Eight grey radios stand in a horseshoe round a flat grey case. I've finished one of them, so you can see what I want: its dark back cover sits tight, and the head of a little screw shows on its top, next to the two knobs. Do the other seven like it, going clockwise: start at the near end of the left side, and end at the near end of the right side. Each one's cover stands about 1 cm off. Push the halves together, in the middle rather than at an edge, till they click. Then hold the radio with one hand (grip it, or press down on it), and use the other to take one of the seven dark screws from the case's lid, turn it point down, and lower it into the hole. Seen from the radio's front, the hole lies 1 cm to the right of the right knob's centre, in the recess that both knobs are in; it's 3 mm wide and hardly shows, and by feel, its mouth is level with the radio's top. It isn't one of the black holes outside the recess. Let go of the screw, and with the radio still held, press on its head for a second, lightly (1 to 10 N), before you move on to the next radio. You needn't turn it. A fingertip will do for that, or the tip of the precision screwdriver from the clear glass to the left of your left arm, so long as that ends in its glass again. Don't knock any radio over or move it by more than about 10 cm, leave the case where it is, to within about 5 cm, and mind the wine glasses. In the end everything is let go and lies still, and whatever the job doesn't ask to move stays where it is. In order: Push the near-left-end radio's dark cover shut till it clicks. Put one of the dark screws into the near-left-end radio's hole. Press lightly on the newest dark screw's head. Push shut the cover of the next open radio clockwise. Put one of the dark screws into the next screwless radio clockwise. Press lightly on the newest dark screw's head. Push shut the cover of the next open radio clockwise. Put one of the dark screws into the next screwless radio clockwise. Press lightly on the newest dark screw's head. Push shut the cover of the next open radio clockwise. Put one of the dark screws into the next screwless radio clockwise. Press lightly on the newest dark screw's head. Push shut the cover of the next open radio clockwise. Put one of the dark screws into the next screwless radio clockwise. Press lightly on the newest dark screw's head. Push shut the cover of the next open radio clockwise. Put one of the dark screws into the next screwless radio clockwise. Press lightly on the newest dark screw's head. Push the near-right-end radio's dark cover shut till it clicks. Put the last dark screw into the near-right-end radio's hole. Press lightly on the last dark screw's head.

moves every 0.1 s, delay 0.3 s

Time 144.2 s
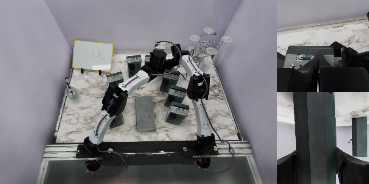C560 R526715426432572512482499402059 L526688433511524597599504488003

L497505501
L497505501
L497505501
L497505501
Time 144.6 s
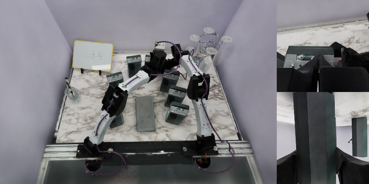C560 R526715426432572512482499402059 L526688433511523597599504488003

L499505500
L499504500
L499504500
L499504500
